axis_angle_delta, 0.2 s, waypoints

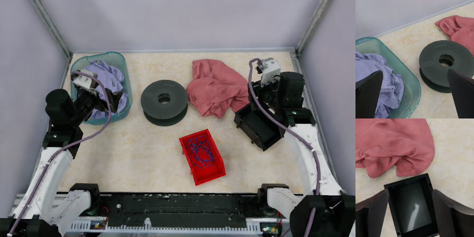R 342 -281 220, 84 21 -50, 32 -94 14, 60. L 333 230 281, 90 -42 -9, -43 -90 -6, 88. Camera -166 -35 942, 49 4 -87, 1 -100 -4

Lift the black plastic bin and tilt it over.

right position: 0.0 -1.9 -2.6; rotation: -0.12 0.80 0.58 13.0; gripper: 6.0
